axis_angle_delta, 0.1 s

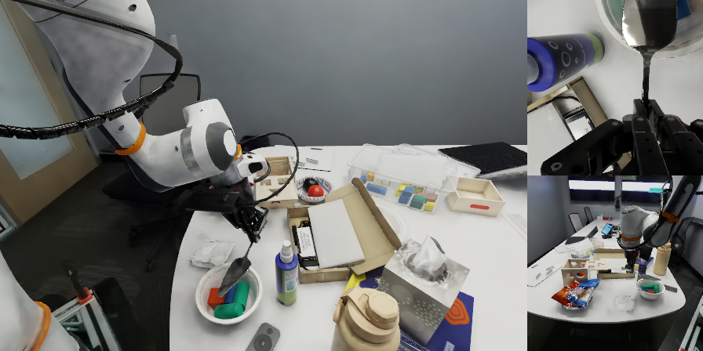R 424 31 124, 9 -29 -95, -29 91 -30, 9. Camera 134 -337 602, 57 63 -54, 72 -69 -5

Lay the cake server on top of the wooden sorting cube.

position: -0.3 0.3 3.2; rotation: 0.20 -0.03 0.98 0.9; gripper: 0.0
